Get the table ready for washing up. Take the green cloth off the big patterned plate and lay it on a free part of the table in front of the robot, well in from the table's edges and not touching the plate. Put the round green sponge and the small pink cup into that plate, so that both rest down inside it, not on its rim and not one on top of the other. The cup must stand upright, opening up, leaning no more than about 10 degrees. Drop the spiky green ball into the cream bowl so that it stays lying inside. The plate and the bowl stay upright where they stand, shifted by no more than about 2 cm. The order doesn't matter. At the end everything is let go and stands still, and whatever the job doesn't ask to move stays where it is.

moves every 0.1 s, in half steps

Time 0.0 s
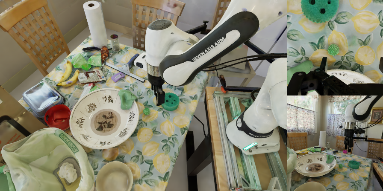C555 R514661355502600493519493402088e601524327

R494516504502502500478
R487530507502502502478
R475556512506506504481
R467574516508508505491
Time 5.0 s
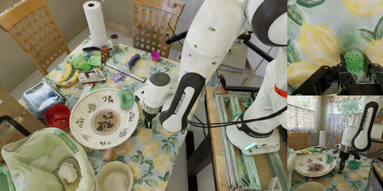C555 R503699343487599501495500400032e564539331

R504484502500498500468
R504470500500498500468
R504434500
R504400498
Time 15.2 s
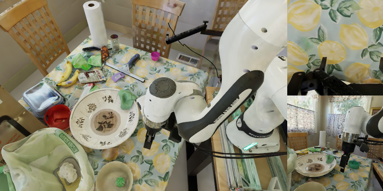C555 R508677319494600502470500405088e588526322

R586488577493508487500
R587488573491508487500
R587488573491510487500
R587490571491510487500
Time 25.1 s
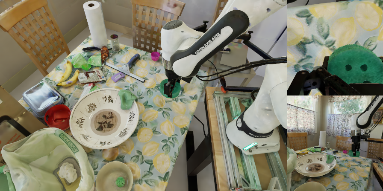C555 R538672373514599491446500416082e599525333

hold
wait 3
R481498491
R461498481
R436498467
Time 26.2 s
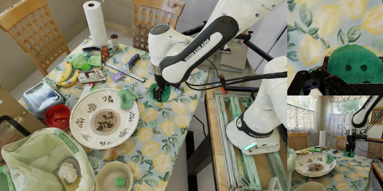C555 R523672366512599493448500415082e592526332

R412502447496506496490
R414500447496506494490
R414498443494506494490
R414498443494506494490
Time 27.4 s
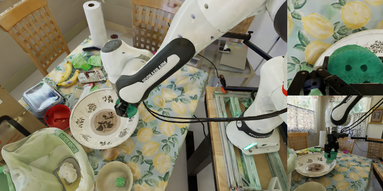C555 R486671346512599494448501415082e570534327

R414510439493504491490
R420528444495506492490
R424544446495506492490
R437550453494506494490
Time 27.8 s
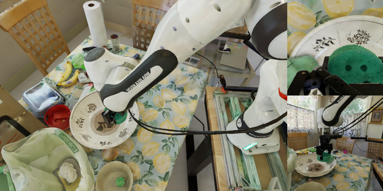C555 R472675339512599494448501415082e561541325

R451566460494504494490
R462570467494504494490
R468570472494504496490
R476550476494506496490
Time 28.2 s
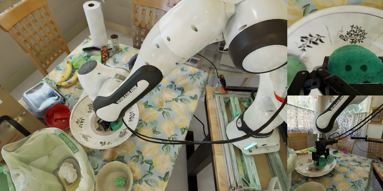C555 R468685336515599493448502415082e553548324

R477544480494506498490
R481538481494506500490
R483534481494506500490
R485532481494504500490
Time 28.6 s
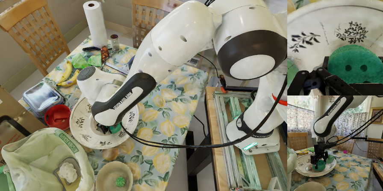C555 R466690335515599493448502415082e549552324

R485528481496504502490
R487524483496504502490
R491522483494506502490
R493522483494506500490
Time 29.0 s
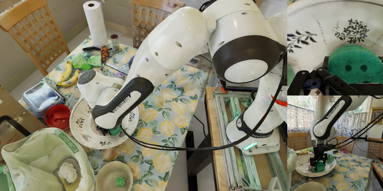C555 R466694335515599494448502415082e547554324

R493520483494506500490
R491516485494504500490
R491510485494504500490
R491506485494504502490
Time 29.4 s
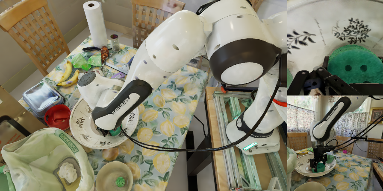C555 R465696335515599494448503415082e546556324

R493504485494504502490
R495502484494504500514
R495502484494504500506
R497502488494504500506
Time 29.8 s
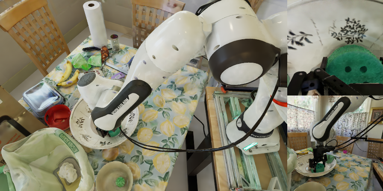C555 R465696334515599493447501415086e546556324

R499502492
hold
hold
R511488493
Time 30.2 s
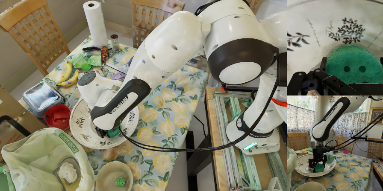C555 R464697333514599491446500416087e546556324

R519474487
R521440488500506504500
R525406488497512508500
R530374502495522516500
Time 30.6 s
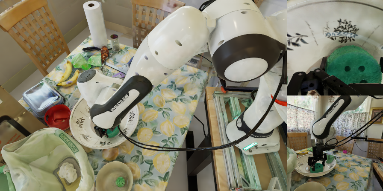C555 R463693332512599489444498417087e548554324

R539354519494528520500
R550384550494530522500
R561420573496530522500
R566456583497526518500
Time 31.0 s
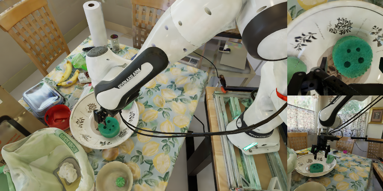C555 R465675339499599484432488428087e560542327

R566482587499522516500
R562492587499518516500
R556496586499516518500
R554494586499514518500
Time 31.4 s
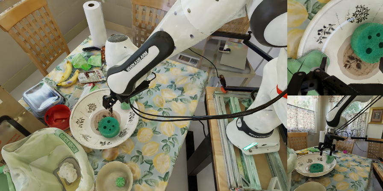C555 R471675353490598483425481437087e565539332

R554492586499514518500
R552492584499514516500
R542490555499508512500
R539490547501508510500
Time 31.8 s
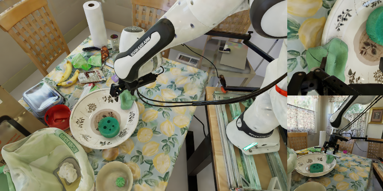C555 R476675366482597482421475444087e567537336

R533490541501506510500
R533490541501506512500
R533490539501506510500
R532490532501504508500
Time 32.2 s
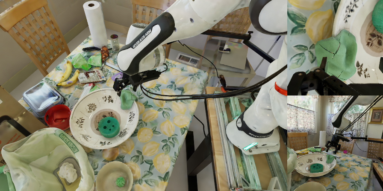C555 R479676373478596482420471448087e568537338

R526490524501502508500
R523490518504502506500
R523490514504500506500
R523490512504500506500
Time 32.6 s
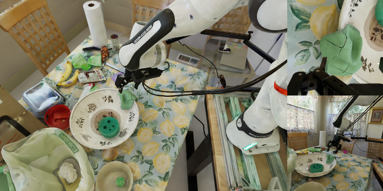C555 R480676376475595482419469450087e569537339

R523492512504500506500
R523490514504500506500
R521490508
R520490504
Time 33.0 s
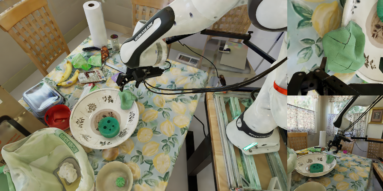C555 R481676379473595482419468451087e569537340

R518490499
R516490495
R516490495
R516490497
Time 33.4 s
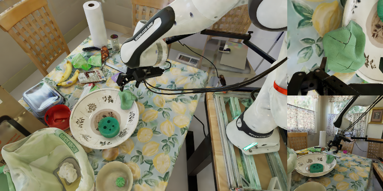C555 R481676379473595482419468451087e570537340

R516490497
R512492497
R506494498
hold
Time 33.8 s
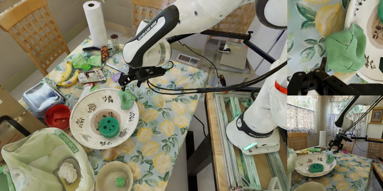C555 R483674378472595483420467450087e572536339

hold
R498504502
R498504502
R498504502
R498504502
R498504502
R498504502
R498504502
R498504502
R498504502
R498504502
R496502502
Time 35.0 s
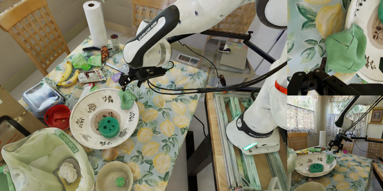C555 R483674378472595483420468450087e572535339

R496502502
R496500502
R496500502
R496498502
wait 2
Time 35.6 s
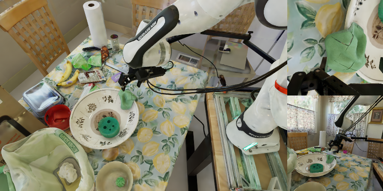C555 R483674378472595483420468450087e571536339

hold
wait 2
R496516496
R490530495
R483552493500498500500
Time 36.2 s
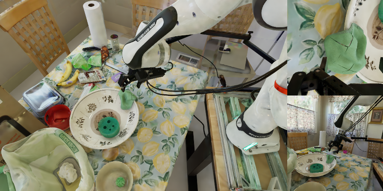C555 R482676378472594483420467450087e570537340

R478568494500496500500
R478566496
R482556501
R486534505
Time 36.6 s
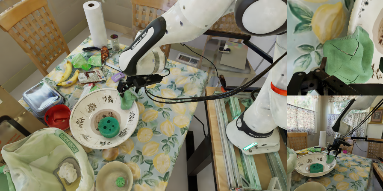C555 R480685376473595482420467449087e564541342

R490516505
R492502505
R496498504
R498496504
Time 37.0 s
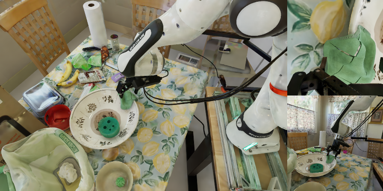C555 R479687377473595482421467449087e562543343

hold
R500498502502498500460
R500500500500498500460
R500500500500500500460
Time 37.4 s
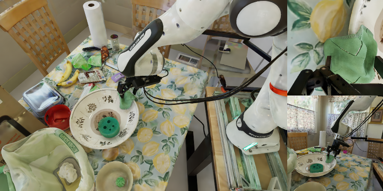C555 R479687377473594482421467448070e563543343

R500500500500500500460
R502500498500500500460
R503504492500498498460
R505508488498498498460
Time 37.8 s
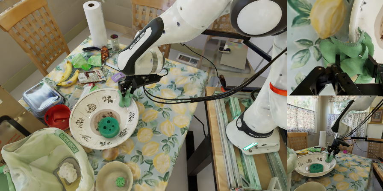C555 R478686378472594483421467449047e563542343

R505510488498498498460
R505494488498498496460
R505478488498498496460
R507444488498498496460
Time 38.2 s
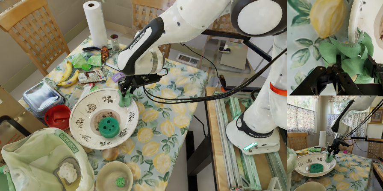C555 R478685378471594483421467448044e563542343

R507412486
R509388485496500496460
R515376485496502496460
R523396486496504496461
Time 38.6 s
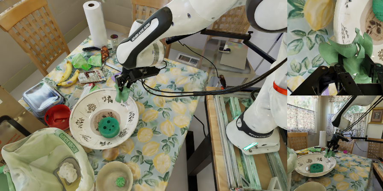C555 R475672379470594484423466446038e569537340

R529422486496504494462
R533454486494504494463
R531478486497502492463
R529490488497502492490
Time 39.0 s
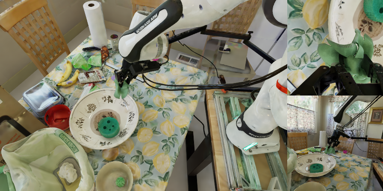C555 R476665378470594483423466447036e574534338

R527492488497502492490
R525490490497502492490
R523490490497502492490
R519488491496502494490
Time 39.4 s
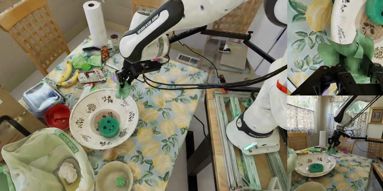C555 R478665377472594483422467447035e574534338

R513490493
R506494496
R504498498
hold
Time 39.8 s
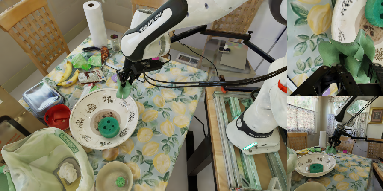C555 R479664377473595482421468448034e576533337

hold
R498502502
R496502502
R496502502
R496502502
R496502502
R496502502
R496502502
R496502502
R496502502
R496502502
R496502502
R496502502
R496502502
R518502499504500496490
R540504497507500492490
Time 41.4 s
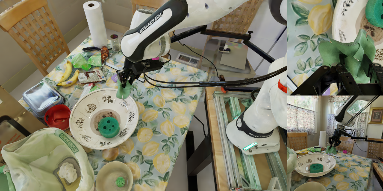C555 R480664377474595482421469447034e576533337

R569504493511502487490
R593502487513502483490
R606496484513504483490
R610492480515504483490
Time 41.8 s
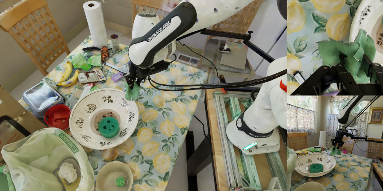C555 R489667377484598487419479445034e579531336

R612492478515504485490
R612494478515502485490
R608506478515502487490
R606518478513502489490
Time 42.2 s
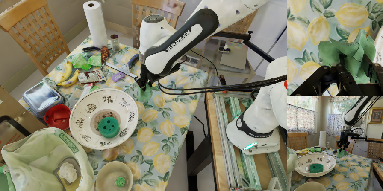C555 R506668375496600495417494444034e587528334

R596524479513502491490
R580544480508502495490
R561560483506502500490
R545558485
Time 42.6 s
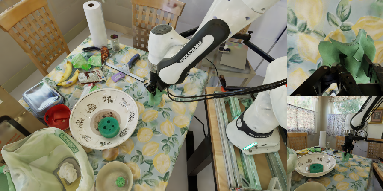C555 R517675373501600499417501444034e588527333

R533572492
R526582496
R516564497
R508556497
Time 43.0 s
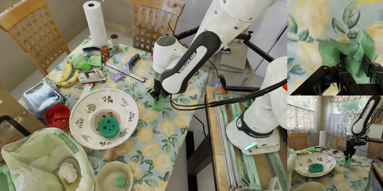C555 R521685372502600500416501446034e582530335

R502546498
R498530498
R498518500
R498508504
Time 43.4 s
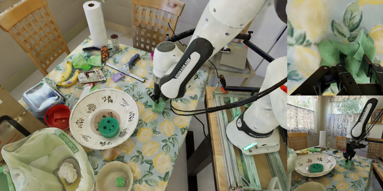C555 R521689371501600500416501445034e577532336

R498504504
R500502504500500502540
R502502502502500500540
R502502500502500500540
